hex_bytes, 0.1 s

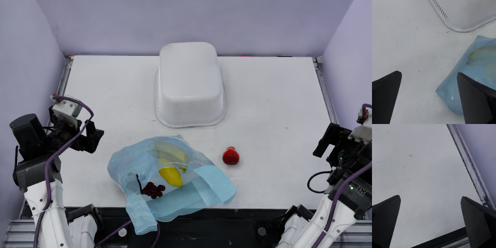R 410 700 344, 30 49 82, 93 5 -36, 83. L -284 707 414, 38 38 84, 91 -1 -41, 73. Camera 974, -1 86 51, 100 1 0

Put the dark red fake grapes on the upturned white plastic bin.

7B175C7D88CE8307B01918008008008008008003B8
